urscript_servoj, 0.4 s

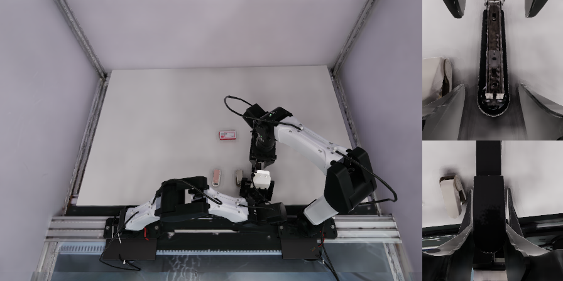R joints 34 89 69 -67 3 42, 206 -151 120, 9 -1 -100, -14 -99 0, 27. L joints -88 132 80 -10 -69 -60, 170 -142 21, 94 -12 -31, -12 -99 1, 61. Camera -167 -6 957, 49 3 -87, 0 -100 -3
servoj([0.5906, 1.5476, 1.2058, -1.1608, 0.0595, 0.7349]) # right
rq_move(176) # right
servoj([-1.5280, 2.2972, 1.3947, -0.1714, -1.2128, -1.0476]) # left
rq_move(73) # left

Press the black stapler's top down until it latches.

servoj([0.6426, 1.5632, 1.0943, -1.1093, -0.0067, 0.7791]) # right
rq_move(188) # right
servoj([-1.6218, 2.2661, 1.4551, -0.4666, -1.2475, -1.2550]) # left
rq_move(71) # left
